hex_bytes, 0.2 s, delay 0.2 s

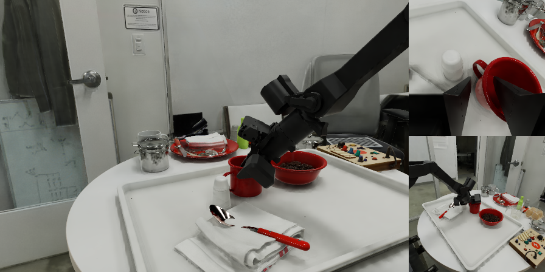R 83 243 589, -61 71 36, 30 -21 93, 33. Camera 321, -1 26 97, 100 3 0

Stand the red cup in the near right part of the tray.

7FF7F6803800800800FFF
